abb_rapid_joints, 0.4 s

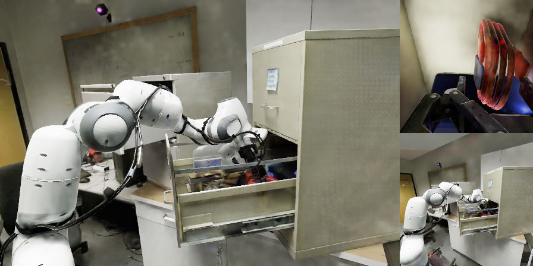R joints -20 16 -1 -98 -13 133 32, 662 -287 256, 25 -28 -93, 72 70 -1, 67. Camera -174 -568 662, 81 54 -24, 54 -84 -6
MoveAbsJ [-20.4,15.9,-0.9,-98.4,-12.9,133.2,32.2], vmax, fine, tool0;
g_MoveTo 66.5;

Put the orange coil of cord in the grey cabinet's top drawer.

MoveAbsJ [-20.4,15.3,-1.1,-99.7,-12.8,134.4,32.2], vmax, fine, tool0;
g_MoveTo 6.7;
